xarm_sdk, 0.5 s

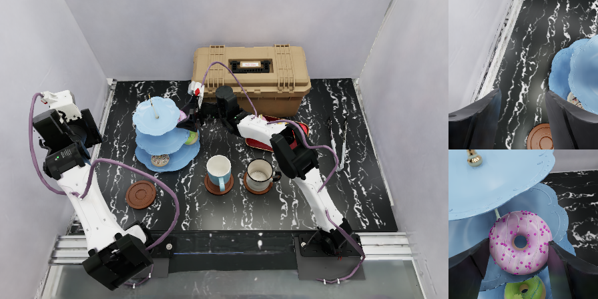R 425 194 155, 7 100 -6, 100 -7 -2, 61. L 277 443 286, 84 27 -48, 31 -95 1, 49. Camera -184 20 947, 51 2 -86, -1 -100 -3
right.set_servo_cartesian([425.1, 193.8, 155.4, -161.0, -86.6, 67.0])
right.set_gripper_position(569)
left.set_servo_cartesian([276.8, 443.1, 285.8, 179.3, -61.5, 18.4])
left.set_gripper_position(461)

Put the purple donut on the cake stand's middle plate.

right.set_servo_cartesian([425.4, 194.1, 156.7, -161.2, -86.8, 67.1])
right.set_gripper_position(700)
left.set_servo_cartesian([276.9, 443.0, 285.8, 179.2, -61.5, 18.5])
left.set_gripper_position(470)
